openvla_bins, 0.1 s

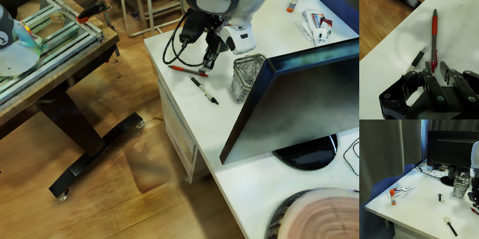R 77 -168 730, -24 39 89, 28 -85 44, 26. Camera 626, 1 -45 -89

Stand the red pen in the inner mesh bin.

128 128 128 128 128 128 75
